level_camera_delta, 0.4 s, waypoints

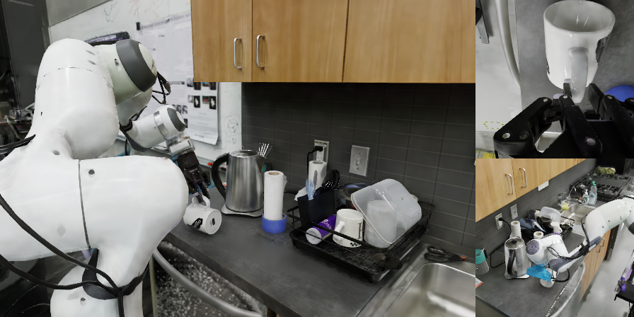R -121 398 1001, 42 85 -33, 61 1 79, 30. Camera 520, 0 25 97, 100 1 0

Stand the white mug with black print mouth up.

R500500500500500500470
